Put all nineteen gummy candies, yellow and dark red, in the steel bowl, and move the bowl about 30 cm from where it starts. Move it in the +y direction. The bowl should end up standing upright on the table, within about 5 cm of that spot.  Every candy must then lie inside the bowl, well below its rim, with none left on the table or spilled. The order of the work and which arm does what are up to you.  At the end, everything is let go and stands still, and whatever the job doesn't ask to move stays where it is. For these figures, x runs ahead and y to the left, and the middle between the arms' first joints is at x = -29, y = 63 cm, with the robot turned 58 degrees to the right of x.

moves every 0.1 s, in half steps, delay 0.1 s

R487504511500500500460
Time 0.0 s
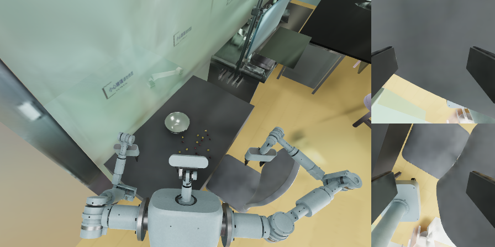C556 R614792373501600501600499494087e682730323 L407835397500600496600500495088e400812334

R471510518500500500460
R440520540502506504475
R415526559507512510493
R400532568509518515500
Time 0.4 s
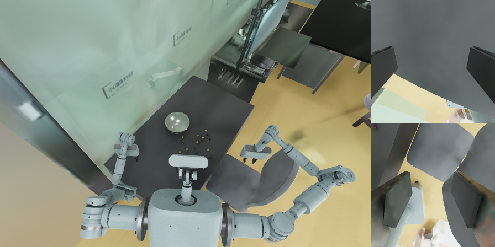C556 R605795380499600503599502489048e677732330 L407835397500600496600500495088e400812334

R398534570511524517500
R396534570511526519500
R396534568511526519500
R396534568511524517500
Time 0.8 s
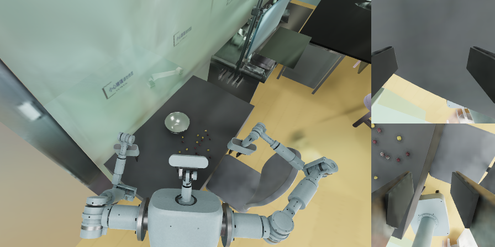C556 R584802397487598513594517471046e667739341 L407835397500600496600500495088e400812334

R392534571511524519500
R392534571511526519500
R392536571513526519500
R390534569513526521500
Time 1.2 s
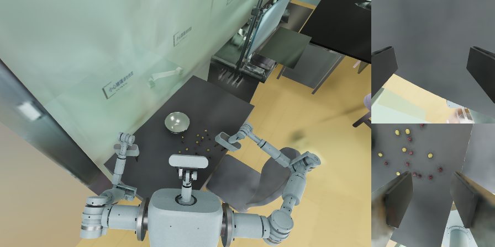C556 R565808411478594524585531457046e657747349 L407835397500600496600500495088e400812334

R392534569511526519500
R390534571511524519500
R388534569511524521500
R394534565511526519500
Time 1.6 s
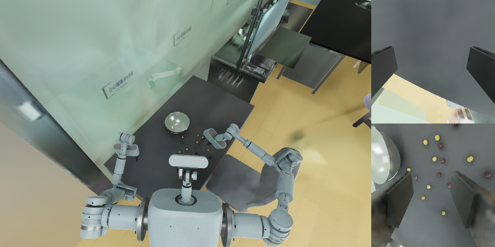C556 R540816430470586541566550444046e640758356 L407835397500600496600500495088e400812334

R394534569511526519500
R388534569511526521500
R390536569511526519500
R402538564509520515500
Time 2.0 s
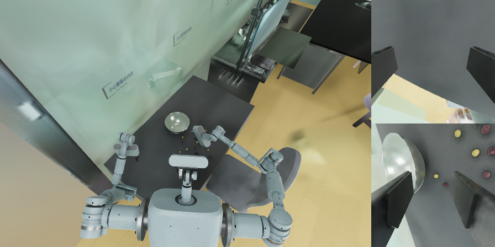C556 R519824447468577556545564438046e620768359 L407835397500600496600500495088e400812334

R406542562507516514500
R436534542502508506500
R459524521
R481510511
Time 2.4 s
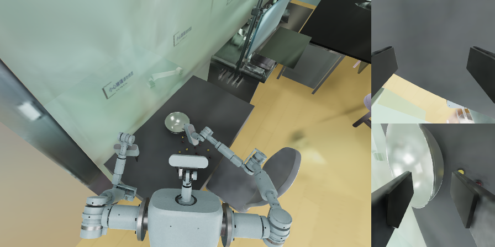C556 R504832459468572562534569437046e601773359 L407835397500600496600500495088e400812334

R492502500
R494498496
R494498496
R494498498
R496498498
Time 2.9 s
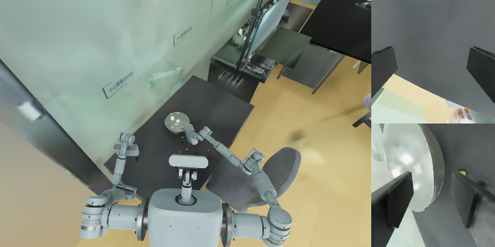C556 R503833460469572561534569436046e598773359 L407835397500600496600500495088e400812334

hold
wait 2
R495510508
R491520517
R482538529
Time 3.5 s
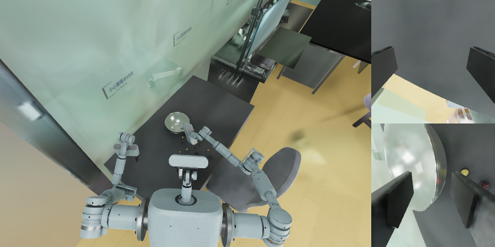C556 R502834461468572562534569437046e596773359 L407835397500600496600500495088e400812334

R476552538
R478544529500500502484
R483530519500500502484
R493514508500500500464
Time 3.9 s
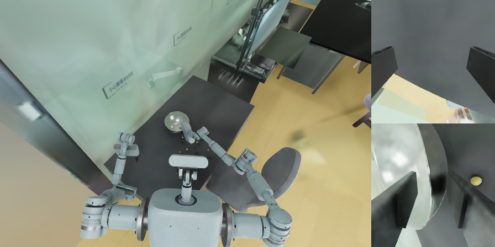C556 R499842468468571562534570437035e587772359 L407835397500600496600500495088e400812334

R498502500498500500468
R500498500500500500484
R498498500500500500495
hold
